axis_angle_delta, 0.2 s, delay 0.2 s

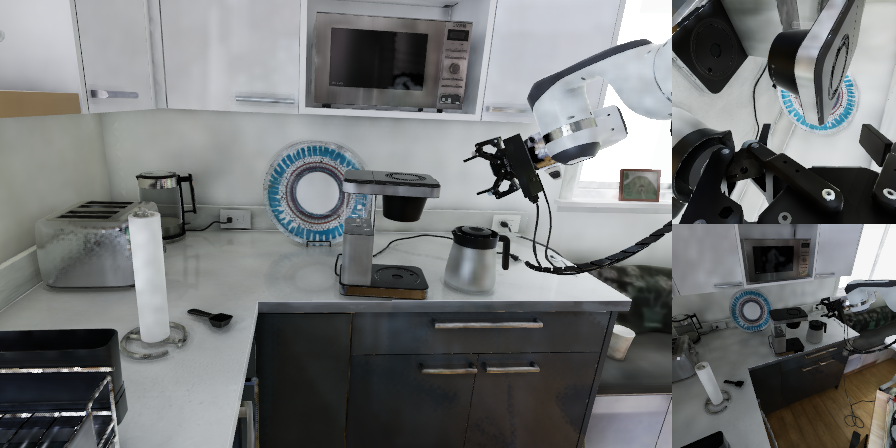R 686 -299 362, 87 15 -47, 44 19 88, 87. Camera 53 623 537, 76 -58 -29, -60 -80 4

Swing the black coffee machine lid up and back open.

position: 5.2 -1.3 0.9; rotation: 0.38 -0.63 -0.68 10.5
